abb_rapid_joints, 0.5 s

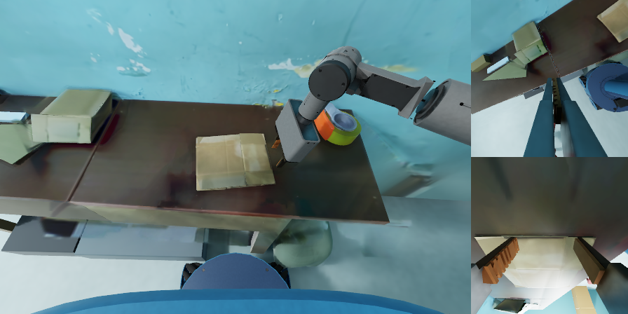R joints 9 81 -63 -82 -78 -42, 480 -127 44, -3 24 -97, -100 -10 0, 61. L joints -79 17 -111 -118 121 -17, 330 455 371, 45 -1 -89, -44 -87 -21, 0. Base. Head 0 57. Camera 149 0 545, 54 0 -84, 0 -100 0
T_ROB_R: MoveAbsJ [9.2,81.5,-63.3,-82.4,-78.4,-41.9], vmax, fine, tool0;
T_ROB_R: g_MoveTo 61.4;
T_ROB_L: MoveAbsJ [-78.9,17.2,-110.6,-118.2,120.6,-16.7], vmax, fine, tool0;
T_ROB_L: g_MoveTo 0.0;
Set_base [0.0,0.0,0.0];
Set_head [0.0,57.2];

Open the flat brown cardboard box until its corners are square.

T_ROB_R: g_MoveTo 61.2;
T_ROB_L: MoveAbsJ [-55.2,27.1,-110.1,-106.3,98.7,-36.5], vmax, fine, tool0;
Set_base [-0.2,0.3,0.0];
